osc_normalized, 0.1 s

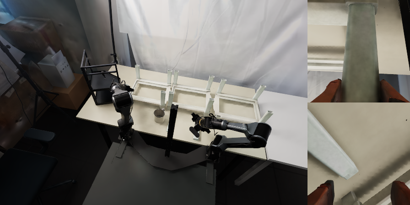R 154 -171 99, 53 16 -83, 44 79 43, 58. L 289 395 165, 70 -1 -71, 0 100 -1, 35. Camera -542 -38 1048, 64 17 -75, 25 -97 0

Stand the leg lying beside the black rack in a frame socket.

[-0.031, -0.007, -0.020, -0.135, -0.047, 0.109, -0.19, 0.000, 0.000, 0.000, 0.000, 0.000, 0.000, 1.00]
